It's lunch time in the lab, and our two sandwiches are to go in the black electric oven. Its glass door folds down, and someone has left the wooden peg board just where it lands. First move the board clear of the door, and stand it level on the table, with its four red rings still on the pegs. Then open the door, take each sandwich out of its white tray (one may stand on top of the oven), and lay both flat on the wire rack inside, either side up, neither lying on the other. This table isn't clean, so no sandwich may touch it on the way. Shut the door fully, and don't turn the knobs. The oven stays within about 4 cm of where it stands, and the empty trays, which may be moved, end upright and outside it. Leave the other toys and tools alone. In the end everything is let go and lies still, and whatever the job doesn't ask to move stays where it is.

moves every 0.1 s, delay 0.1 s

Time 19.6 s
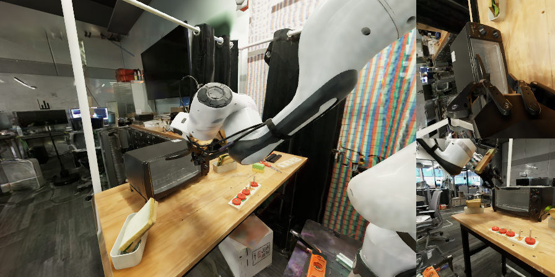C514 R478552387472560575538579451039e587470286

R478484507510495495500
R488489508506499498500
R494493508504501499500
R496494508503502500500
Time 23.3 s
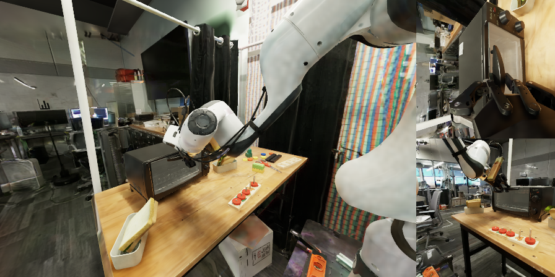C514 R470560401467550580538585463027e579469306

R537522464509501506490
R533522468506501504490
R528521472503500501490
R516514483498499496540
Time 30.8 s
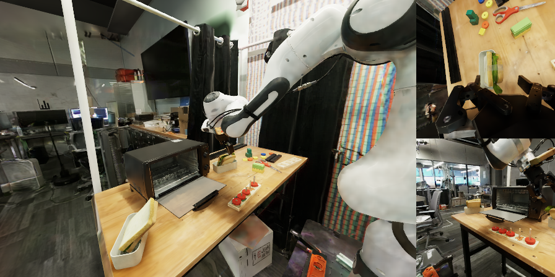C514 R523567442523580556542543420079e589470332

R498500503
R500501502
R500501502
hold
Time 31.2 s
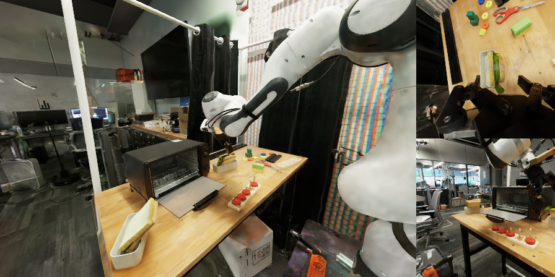C514 R522568443524580555541544420079e589470333

hold
hold
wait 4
R503507502501498499500
R504514505501497498500
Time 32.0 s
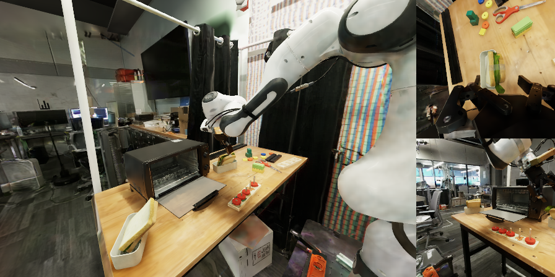C514 R522568444524580556541544420079e589471334

R507527510501496499500
R508538514500496500500
R507544518499497501494
R505546521498498502494
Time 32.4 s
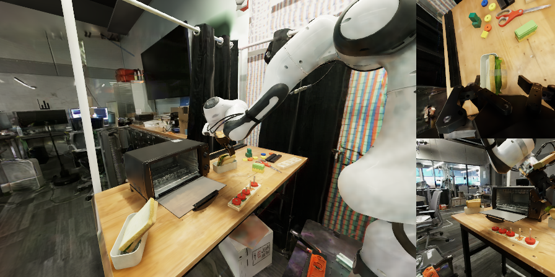C514 R526574448526577558545544422077e590473339

R502539519498498503493
R498531517498498504500
R494518511499498504500
R492509506500499503500
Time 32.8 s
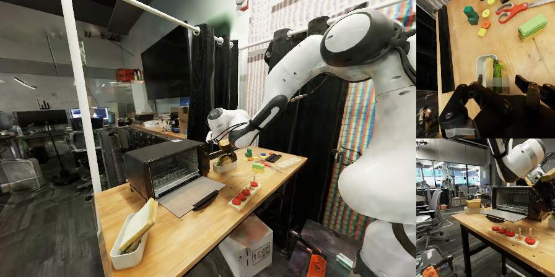C514 R529585453525578557545542422070e592476348

R491503502500499503500
R492501501
R494500500500499502460
R496501500500499502460
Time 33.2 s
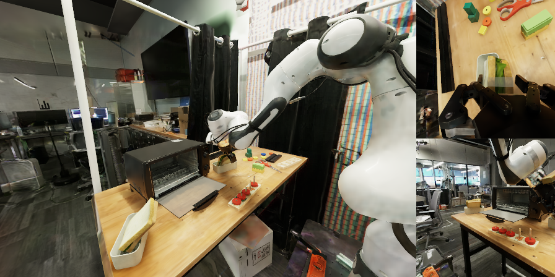C514 R528585453524578557545543422062e592477349

R497502500500499502460
R498502500500499502460
R499502500500499501460
R500502500500500501460
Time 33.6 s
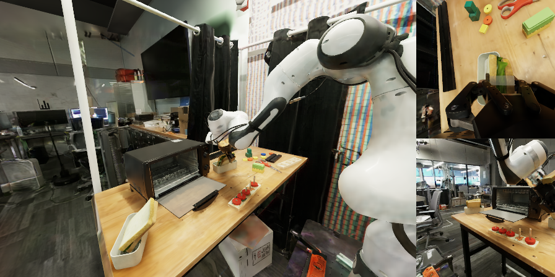C514 R527585454523578558545544422041e592477349

R502492494500500500460
R504482489499500500460
R507464480
R512448472
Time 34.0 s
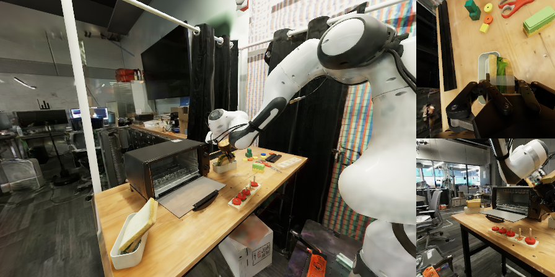C514 R526583453521579557544544422041e592476346

R516443463502499499490
R520446456504498499490
R521465443508496501490
R522482433511495503490
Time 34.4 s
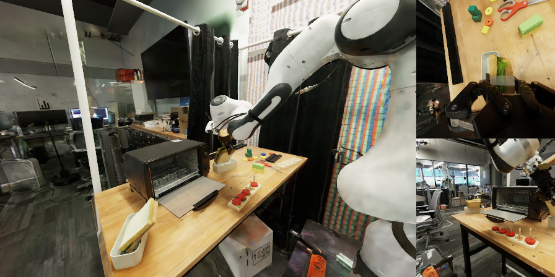C514 R524569442513580559543549424041e589470325

R523496421515493505490
R526502413518493507490e478509366
R523501419519495509490e478519374
R518498429519496509490
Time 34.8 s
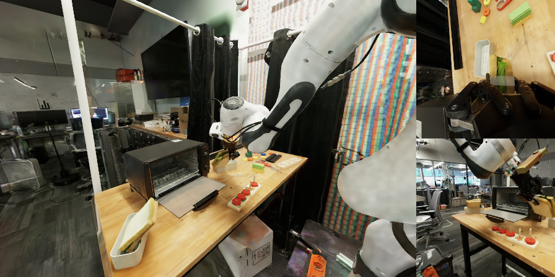C514 R524572422499574568545561434041e583469302

R511496446518497508490
R505496459517498507490
R499498471516498506490
R495499479516498505490
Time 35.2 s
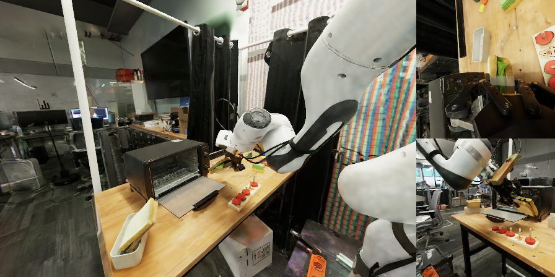C514 R520572405485564575540573445041e575477278

R486501486518498506490
R477502490519498508490e427605432
R467503493521497509490
R461503496523497510490
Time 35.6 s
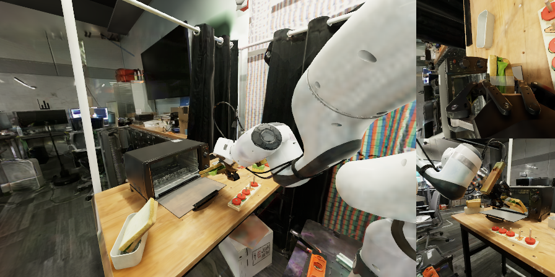C514 R509575397472554579534583455040e560496261

R467502501522498508490
R474500505520498506490
R486496510515500503490
R495493513511501502490e486547492
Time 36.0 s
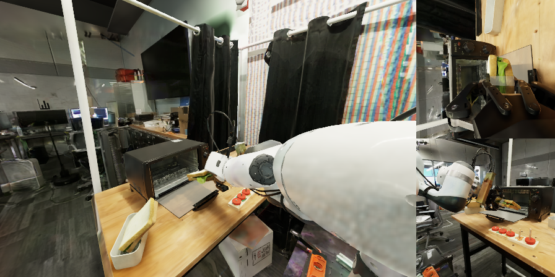C514 R499577393465540585529591469040e551519250

R499493514507502501490
R501495513505502501490
R502497511504502500490
R502498511503501500490
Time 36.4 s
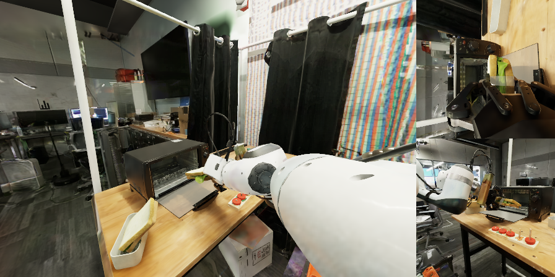C514 R498576394465536586527592472040e549526248

R502499510503501499490
R501499508503500499490
R499499504
hold
